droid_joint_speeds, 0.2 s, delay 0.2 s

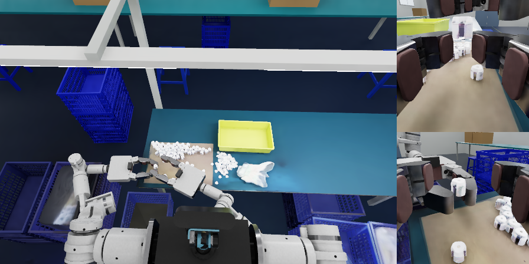R joints 98 -109 41 85 28 -24 147, 466 277 129, 45 89 -10, 89 -46 -3, 91. L joints -113 -70 70 -54 -94 113 99, 470 289 81, 8 -100 -4, -100 -8 -3, 31. Camera -89 2 1332, 55 3 -83, 4 -100 -1

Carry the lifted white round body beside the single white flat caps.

[-0.53, 0.29, 0.14, 0.44, -0.04, 0.20, -0.23, 0.00, 0.07, -0.14, 0.01, -0.19, 0.02, -0.05, -0.06, 0.70]
